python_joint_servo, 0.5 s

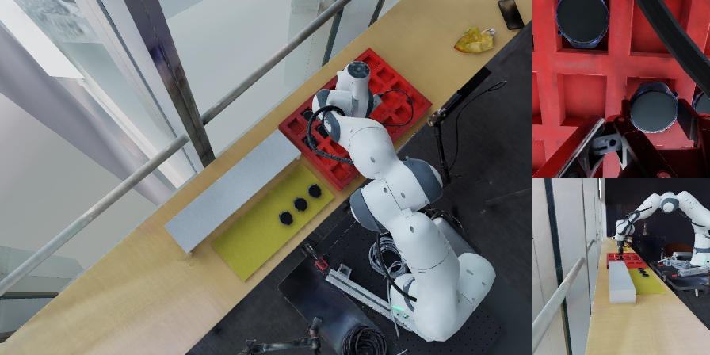R joints 4 51 -34 -91 36 132 -49, 630 -285 60, -1 0 -100, -7 100 0, 48. Camera 341 362 1466, 20 -19 -96, -67 -74 1
arm.servo_j([0.073, 0.888, -0.595, -1.587, 0.634, 2.298, -0.849])
arm.gripper.move(0.048)

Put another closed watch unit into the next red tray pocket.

arm.servo_j([0.069, 0.906, -0.589, -1.582, 0.642, 2.311, -0.852])
arm.gripper.move(0.008)
